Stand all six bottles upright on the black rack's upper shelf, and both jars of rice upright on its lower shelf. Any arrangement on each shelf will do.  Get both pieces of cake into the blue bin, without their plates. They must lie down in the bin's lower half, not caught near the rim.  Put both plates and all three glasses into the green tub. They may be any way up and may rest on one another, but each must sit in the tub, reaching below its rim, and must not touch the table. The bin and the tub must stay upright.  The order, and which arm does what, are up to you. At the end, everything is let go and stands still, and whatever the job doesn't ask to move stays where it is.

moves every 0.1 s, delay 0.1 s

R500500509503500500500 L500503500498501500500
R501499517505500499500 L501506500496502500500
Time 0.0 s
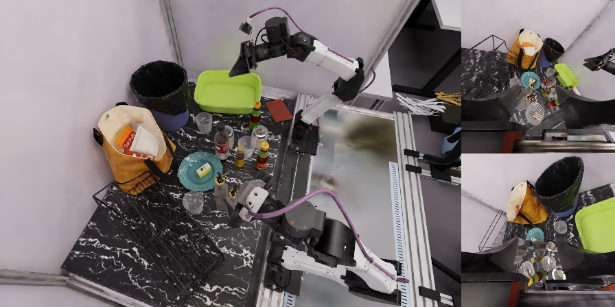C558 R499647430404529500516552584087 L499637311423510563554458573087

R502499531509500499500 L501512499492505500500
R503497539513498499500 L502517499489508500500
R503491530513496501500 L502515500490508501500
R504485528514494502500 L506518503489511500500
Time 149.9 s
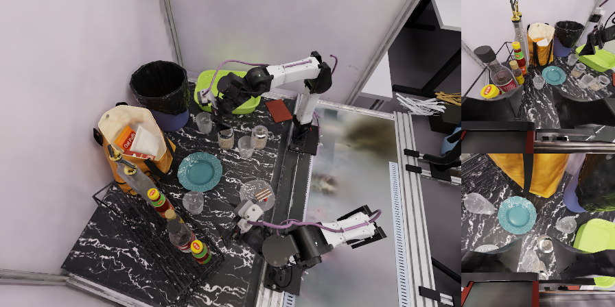C558 R482685396428569492482492598069 L491659300425509566566498575069

R537534468504494484500
R538534470504494484500
R538535472505495484500
R529529482505497487500
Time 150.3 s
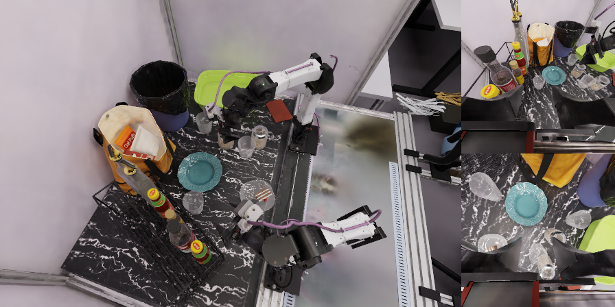C558 R492692384437576487472493596069 L491659300425509566566498575069

R529528482505497487500
R530530481505497486500
R535535476506495485500
R539538472507494483500
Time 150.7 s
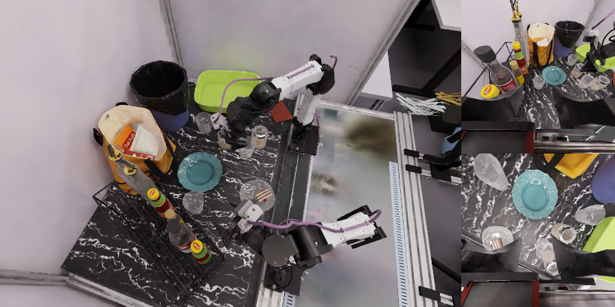C558 R498695378441580485468494595069 L491659300425509566566498575069

R539541473507495483500
R539542474508496482500
R539544475508496482500
R539544475509496482500
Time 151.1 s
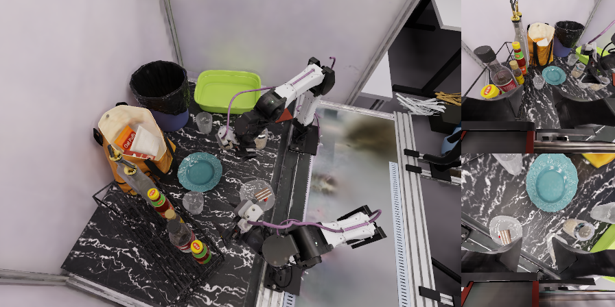C558 R507701367450585482461496592069 L491659300425509566566498575069

R540543475509496482500
R540542475509496482500
R541540475509496482500
R541537474508496482500
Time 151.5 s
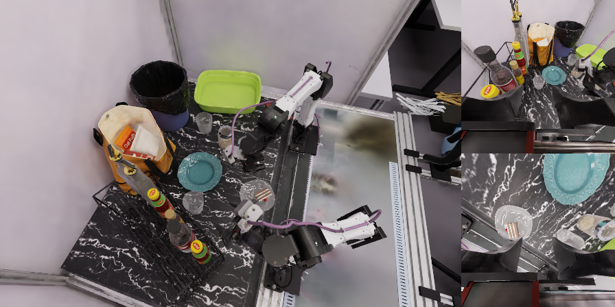C558 R517709358461590484456497590069 L491659300425509566566498575069

R531528483507498486500
R528523483506498487500
R524519484505498489500
R525519483505497488500
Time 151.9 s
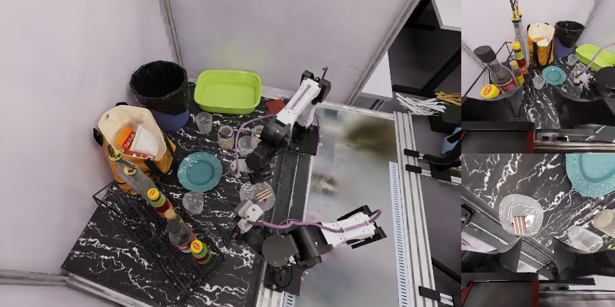C558 R523715352469594485454498589069 L491659300425509566566498575069

R525521484506497488500
R521518491506498490500
R518515493506498491500
R517513495506498491500
